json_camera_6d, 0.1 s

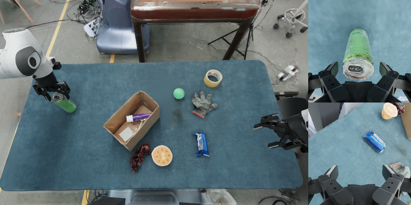R 434 138 658, -53 45 72, -65 -76 0, 85. L -463 -18 795, 3 69 72, 100 -3 -1, 80. Camera 847, -2 -41 -91
{"right": {"position": [0.434, 0.138, 0.658], "rotation": [-0.552, 0.466, -0.692, -0.646, -0.763, 0.002], "gripper": 0.085}, "left": {"position": [-0.463, -0.018, 0.795], "rotation": [-0.016, -0.720, 0.694, 0.999, -0.034, -0.012], "gripper": 0.080}}

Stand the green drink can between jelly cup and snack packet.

{"right": {"position": [0.434, 0.138, 0.658], "rotation": [-0.552, 0.465, -0.692, -0.646, -0.763, 0.002], "gripper": 0.085}, "left": {"position": [-0.464, -0.017, 0.814], "rotation": [-0.013, -0.716, 0.698, 0.999, -0.030, -0.012], "gripper": 0.080}}
